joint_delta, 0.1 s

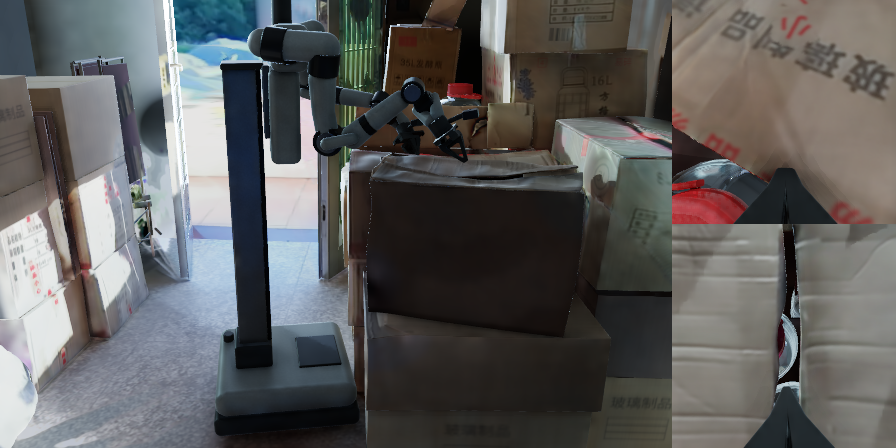R joints 8 -8 15 -137 -2 89 9, 515 -304 972, 58 -27 -77, -41 -91 1, 0. L joints -7 48 -25 -116 7 29 -47, 493 94 878, 23 -65 -72, -94 -33 0, 0. Torso joints 709. Base. Camera -65 -1870 1370, 13 93 -34, 99 -14 0

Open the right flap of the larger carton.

L501517516451537529515500
